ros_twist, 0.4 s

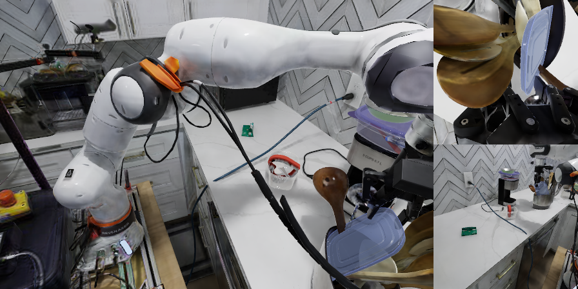R 515 -464 212, -4 3 -100, -60 80 5, 43. Camera 114 -567 578, 34 74 -57, 90 -43 -2

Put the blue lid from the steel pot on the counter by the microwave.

twist: {linear: {x: 0.001, y: 0.000, z: 0.004}, angular: {x: -0.01, y: -0.01, z: 0.00}}
gripper: {position: 0.017}
